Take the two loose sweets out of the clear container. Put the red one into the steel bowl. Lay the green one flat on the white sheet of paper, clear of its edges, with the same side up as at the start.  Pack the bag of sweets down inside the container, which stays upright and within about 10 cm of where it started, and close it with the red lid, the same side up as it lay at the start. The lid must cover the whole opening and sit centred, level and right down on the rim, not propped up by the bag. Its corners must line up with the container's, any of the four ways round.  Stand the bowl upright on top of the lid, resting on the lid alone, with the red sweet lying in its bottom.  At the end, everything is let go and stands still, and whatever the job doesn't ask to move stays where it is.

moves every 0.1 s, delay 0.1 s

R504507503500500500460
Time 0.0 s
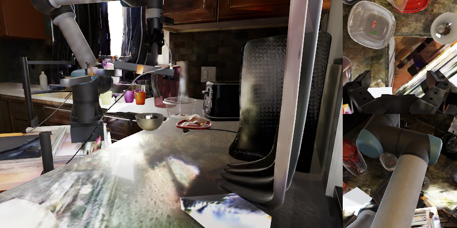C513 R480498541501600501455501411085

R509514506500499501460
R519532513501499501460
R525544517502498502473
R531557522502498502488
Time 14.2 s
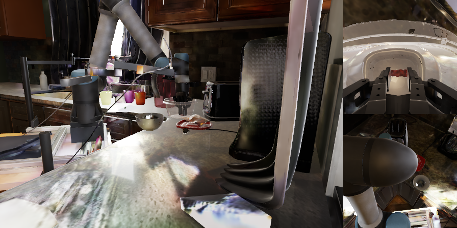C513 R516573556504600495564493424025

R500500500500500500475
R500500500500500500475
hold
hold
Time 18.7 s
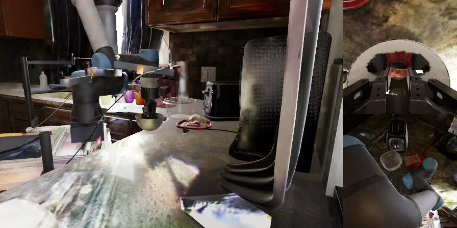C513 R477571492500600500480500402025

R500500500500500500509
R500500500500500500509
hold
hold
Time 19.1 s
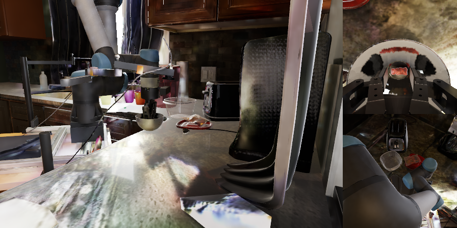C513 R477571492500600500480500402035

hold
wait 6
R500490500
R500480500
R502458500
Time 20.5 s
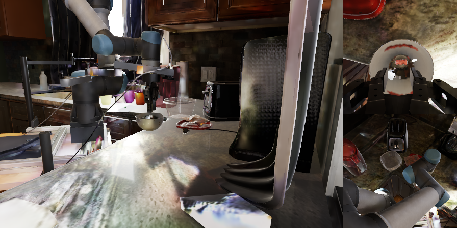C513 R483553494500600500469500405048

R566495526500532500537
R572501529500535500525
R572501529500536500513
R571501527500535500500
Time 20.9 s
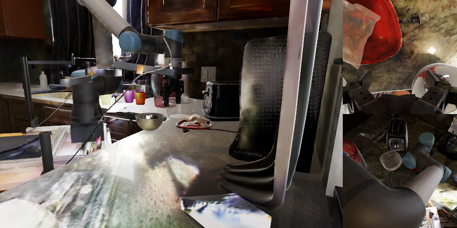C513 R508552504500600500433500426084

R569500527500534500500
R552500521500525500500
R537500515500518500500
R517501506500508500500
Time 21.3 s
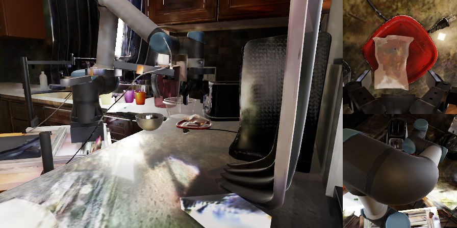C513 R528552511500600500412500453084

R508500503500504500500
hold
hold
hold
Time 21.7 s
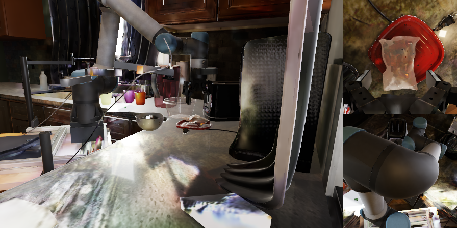C513 R530552512500600500410500456084

hold
R501507500
R501514500
R500530500
R499541501500499500500
R499544501
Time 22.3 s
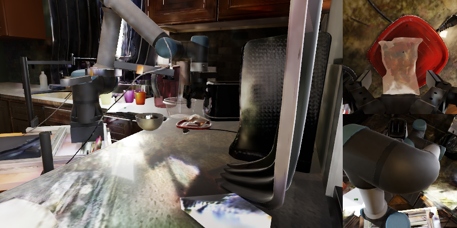C513 R530561512500600500410500456084

R499538501
R499526501
R498520501
R498510501
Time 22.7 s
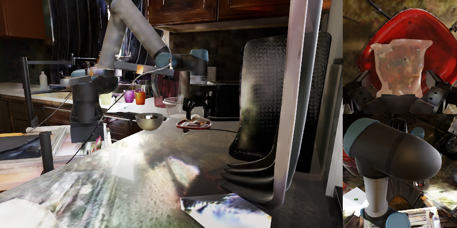C513 R530571512500600500411500455084

R498505501
R499502501
hold
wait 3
R499500500500500500460
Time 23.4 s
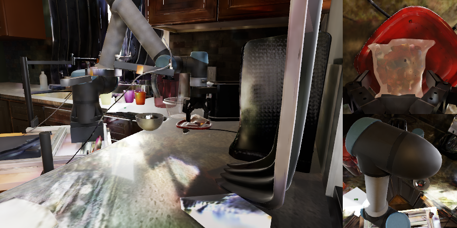C513 R530572512500600500411500455084

R499500500500500500460
R499500500500500500460
R500500500500500500460
R500500500500500500460
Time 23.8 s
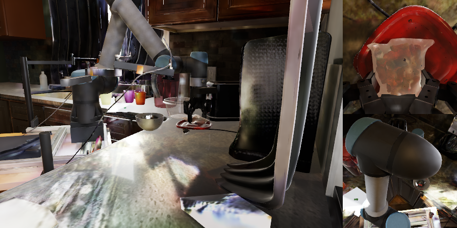C513 R530572513500600500411500455063

R500500500500500500460
R500500500500500500460
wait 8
R500490500
R500481500
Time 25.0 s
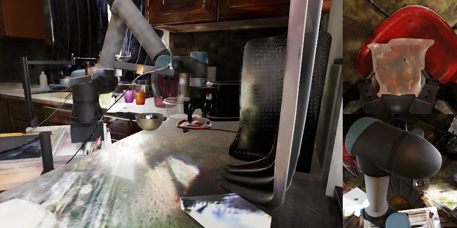C513 R530572513500600500411500455063

R500458501500501500490
R499443503500503500490
R493436518500516500490
R487443531500529499490
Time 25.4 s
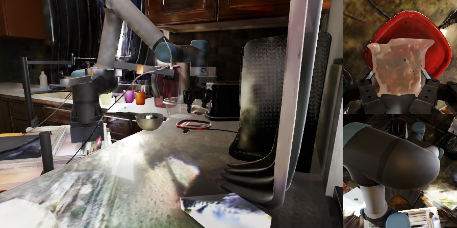C513 R528555514499600500408499460063

R480464547499542499490
R478480552499547499490
R475494556500550500490
R474495556500551500490
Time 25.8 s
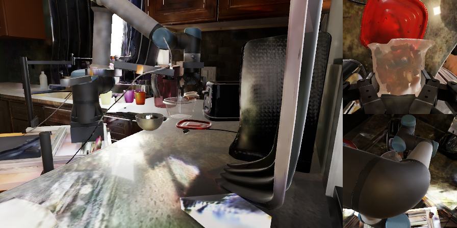C513 R521546532500600500401500515063

R474496554500549500490
R475497553500548500490
R481497539500536500490
R487498528500525500490
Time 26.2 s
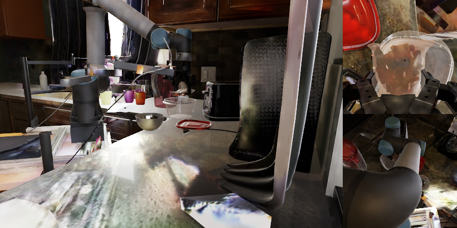C513 R512545551500600500427499568063

R494498512500511500490
R497499505500504499490
hold
hold
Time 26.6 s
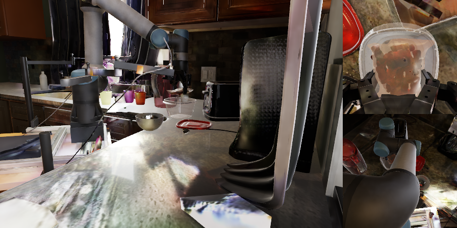C513 R511545554500600500433500574063

hold
hold
R500508500
R501518500
R500534500500501500490
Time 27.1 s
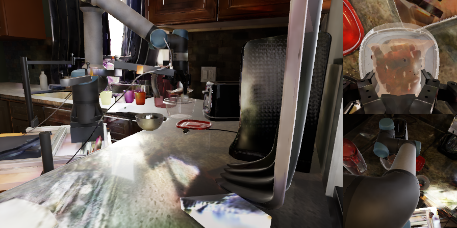C513 R511547554500600500433500574063

R500543500
R499543500
R500536500
R500525500
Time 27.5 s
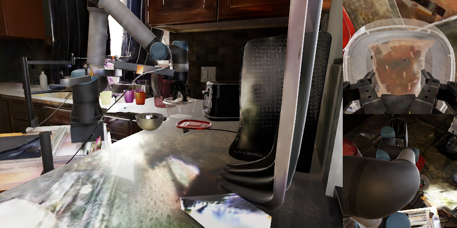C513 R511561554501600500434500575063

R500520500
R500511500
R499506500
hold
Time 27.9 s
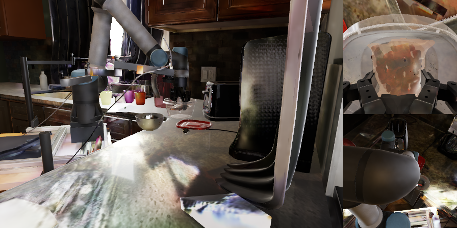C513 R511565554501600500434500575063

hold
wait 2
R500501500500500501514
R500500500500500501507
R500500500500500500507
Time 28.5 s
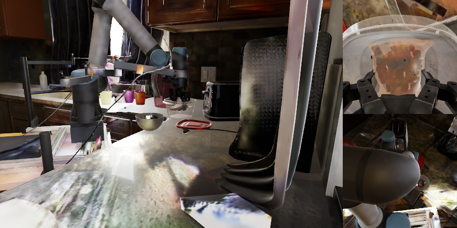C513 R511566554499600500434499575067

hold
hold
hold
hold
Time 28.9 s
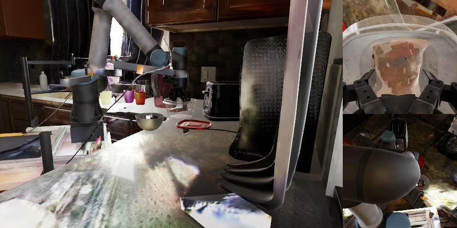C513 R511566554500600500434500575070

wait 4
R501490500
R501480500
R501458499
R500443497
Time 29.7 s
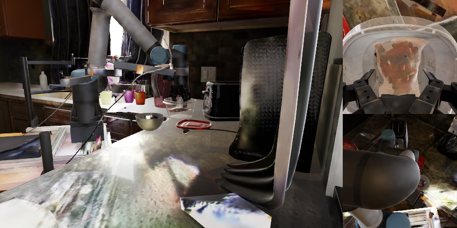C513 R511560554500600500434500575070

R500446480500493500460
R499461463500487500460
R498487440500479500460
R497501430500476500469
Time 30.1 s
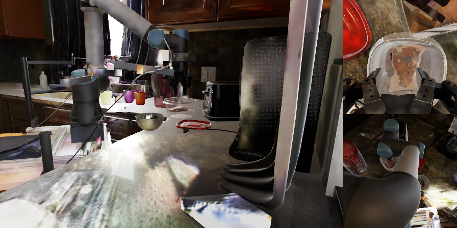C513 R510544543500600500424500565039

R497516426500475500484
R497519429500476500495
R497518447500482500500
R497514462500487500500
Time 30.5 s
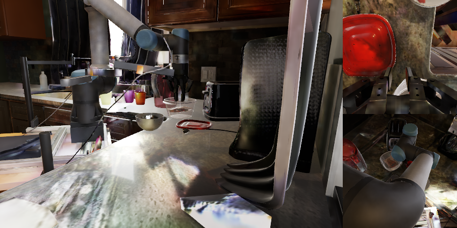C513 R509549518500600500408500540023

R498508484500494501500
R498505492
R499502499
R499502499
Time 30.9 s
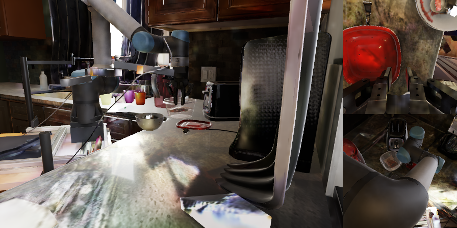C513 R509551514500600500406500535023

R499502500
R499502500
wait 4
R500509500
R500518500499500500500
R500536501498501500500
R499548502
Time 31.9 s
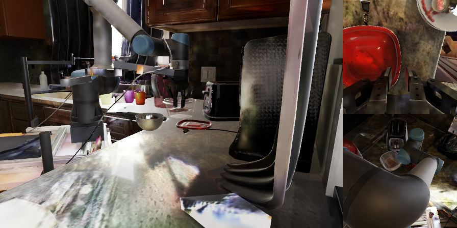C513 R509557514500600499406500535023

R499546502
R499536501
R500521501
R500515501
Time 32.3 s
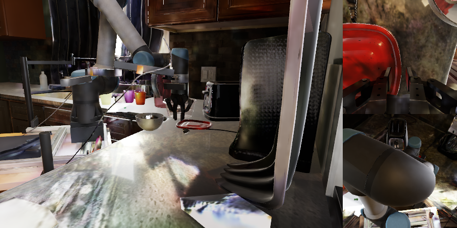C513 R509571514500600498407500536023

R500506501
R500502501
hold
hold
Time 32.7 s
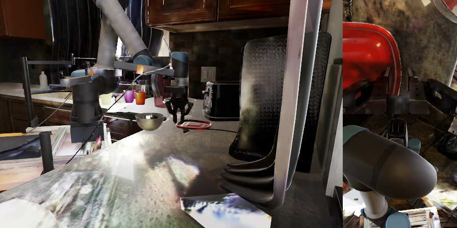C513 R509573514499600498407500536023

R501499501499500499477
R501499501499500499477
R500500501499500499478
R500500501500500500490
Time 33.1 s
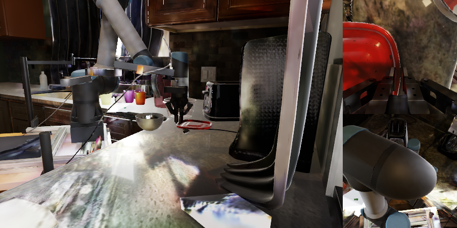C513 R509573514500600498407501536011

R500500500500500500490
R500499500500500500490
hold
hold
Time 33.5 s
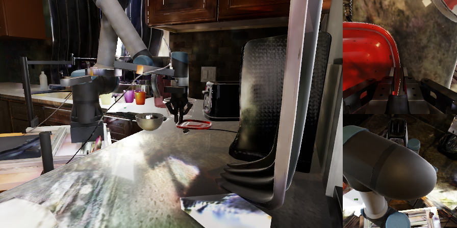C513 R509572514500600498407501536011

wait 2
R501491497
R502481494
R505459487
R507443482
R502437485500495500490
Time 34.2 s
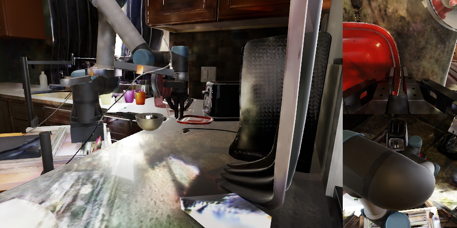C513 R510561511500600498407501536011

R495443492500490500490
R477464514501475501490
R464481532501465501490
R459496552501453501490
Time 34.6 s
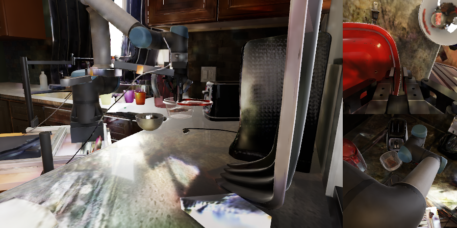C513 R503546514499600499401499510011

R463499561501450501490
R480501567501450501490
R492501568502453501490
R507501552501468500490
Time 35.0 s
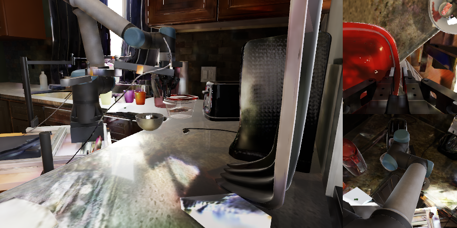C513 R494546537499600499413499452011

R513501535501480500490
R511500514500493500490
R506500506500497500490
hold
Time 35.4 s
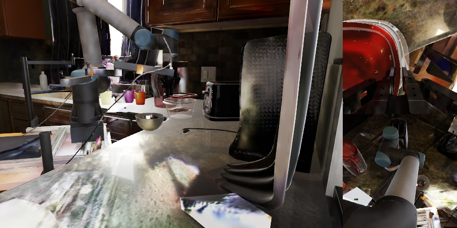C513 R497546546499600500422499437011

hold
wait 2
R500504496
R499508492
R499511491
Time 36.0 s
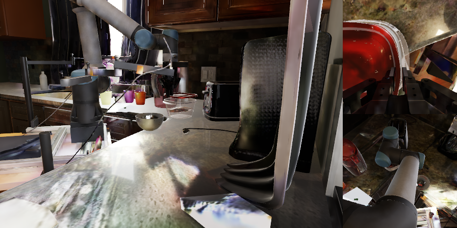C513 R498547545499600500422499437011

R499512492
R499511495
R499510497
R499506499
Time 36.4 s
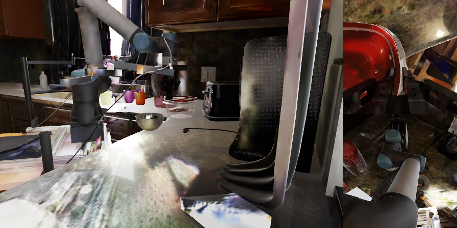C513 R497550543500600500422499437011

R499504499
R499502499
R499502499
R499501499
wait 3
R500501499500500500514
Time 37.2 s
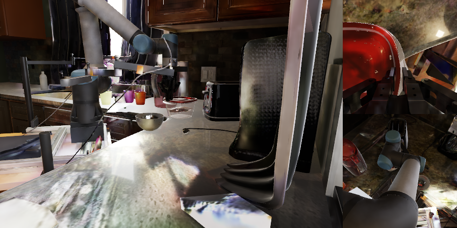C513 R497551543499600500422499437011

R500500499500500500513
R500500500500500500513
hold
hold
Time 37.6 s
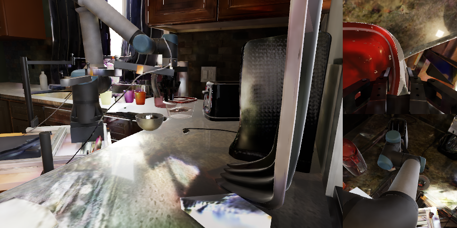C513 R497552543499600500422499437024

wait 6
R500492500
R500484500
R499476492500500501500
R498474485
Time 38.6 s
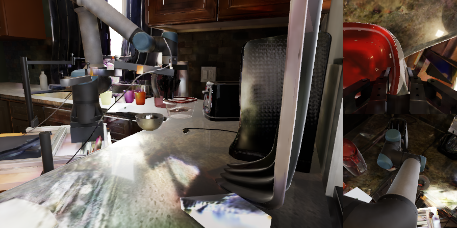C513 R497547542499600500422499437024

R495487465498500503500
R493500452496500503500
R490512438495500505500
R489513435496500505500
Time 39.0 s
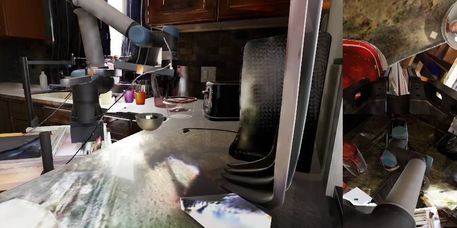C513 R495545527495600496422494437024

R489513435496500505500
R490512439496500505500
R492510455497500504500
R493508468498500503500
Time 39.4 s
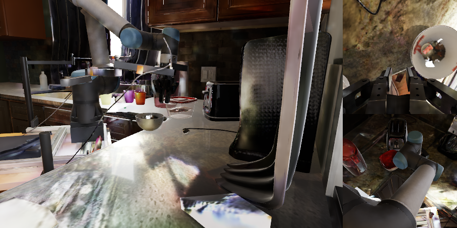C513 R491549506489599491423486438024

R496504486
R498503494
hold
hold
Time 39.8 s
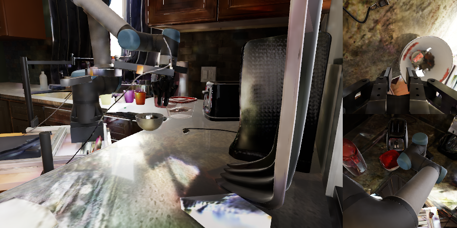C513 R490550502488599490423485438024

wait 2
R498507499
R497513499
R495524498
R495532497
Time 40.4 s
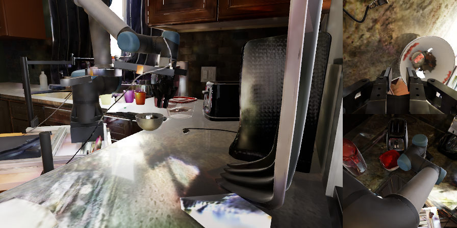C513 R490554502488599490423485438024

R495530497
R497523497
R498511498
R499506499
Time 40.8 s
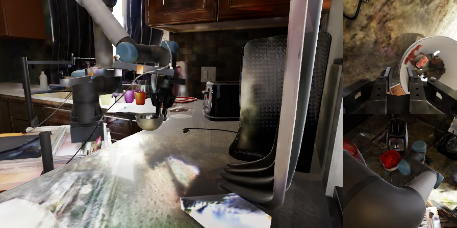C513 R489563501488599490423485438024

hold
hold
R499500500500500500476
R499500500500500500476
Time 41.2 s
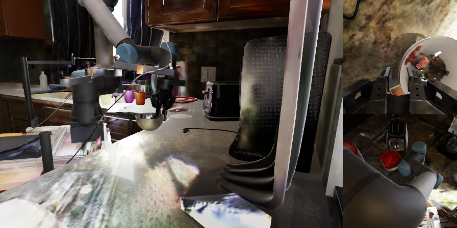C513 R488563501488599490423485438023

R500500500500500500477
R500500499500500500492
R500500499500500500495
hold
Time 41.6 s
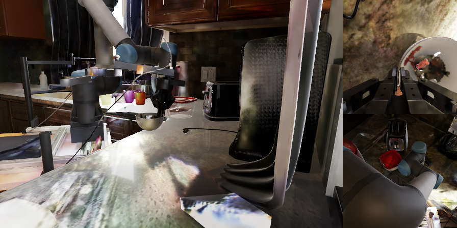C513 R488563501488599490423485438005

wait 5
R500491500
R500482500
R501460502
R503446503
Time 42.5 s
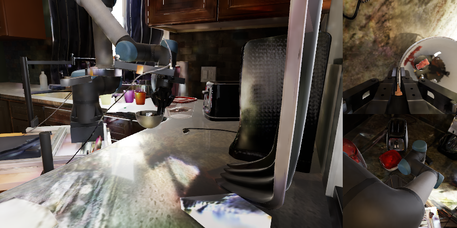C513 R488558501488599491423484438005

R511438517
R517442530
R526460549
R531474557
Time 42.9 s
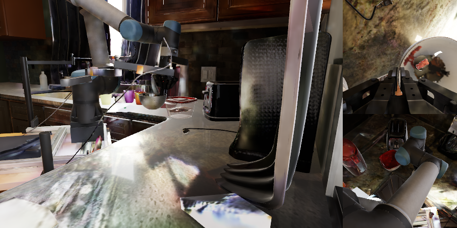C513 R493537510488599490423484438005

R534488564
R534490564
R534493565
R534493565
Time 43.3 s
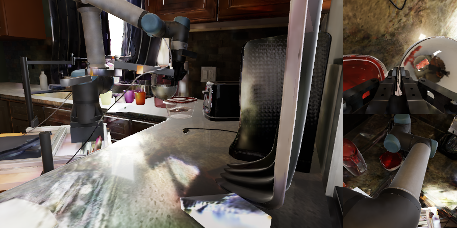C513 R506533532488599490423485438005

R534493565
R534493565
R531499560
R528504554
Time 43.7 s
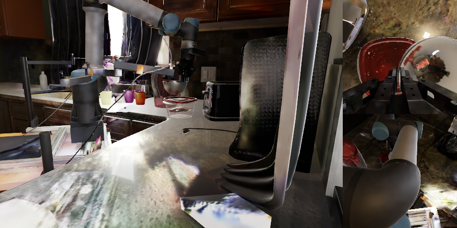C513 R518531555488599490423485438005

R518516535
R510524521
R502524507
R500517504
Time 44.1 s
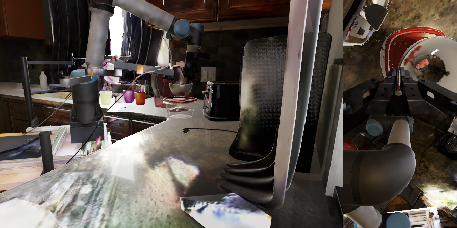C513 R524537564488599490423485438005

R499508502
R498504501
R499502501
R499502501
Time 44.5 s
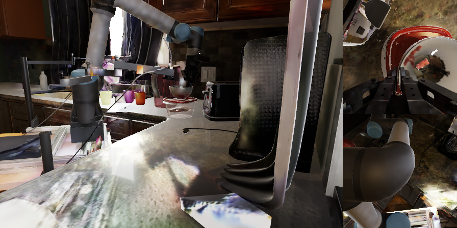C513 R523539564488599490423485438005

R499501501
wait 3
R500501501500500500522
R500501501500500500522
R500501501500500500522
R500500500500500500511
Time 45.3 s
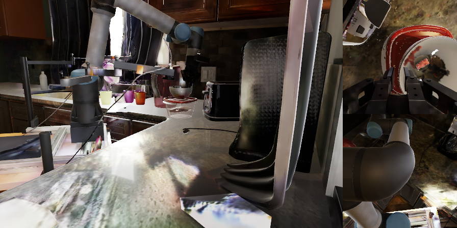C513 R523539564488599490423485438026

hold
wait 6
R501490501
R502481502
R505460504500500500540
